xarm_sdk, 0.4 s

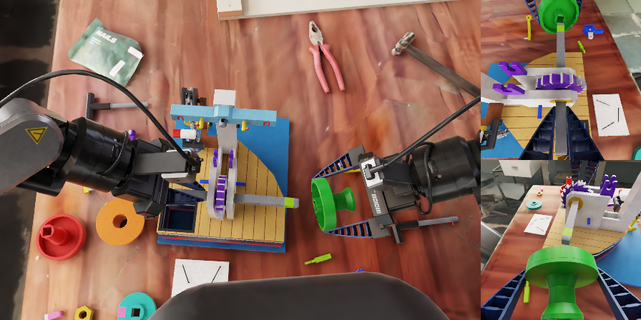R 298 -167 126, -7 84 -54, 100 9 2, 90. L 327 53 144, -11 -70 -70, -99 16 0, 14. Camera 134 -7 775, 37 -3 -93, -7 -100 0
right.set_servo_cartesian([297.9, -166.7, 126.4, 178.3, -57.2, 96.8])
right.set_gripper_position(756)
left.set_servo_cartesian([327.1, 53.2, 143.5, 179.7, -45.3, -98.8])
left.set_gripper_position(119)

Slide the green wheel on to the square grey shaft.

right.set_servo_cartesian([294.6, -154.4, 134.1, 203.1, -58.0, 62.6])
right.set_gripper_position(625)
left.set_servo_cartesian([327.1, 53.4, 143.6, 179.6, -45.2, -98.7])
left.set_gripper_position(0)
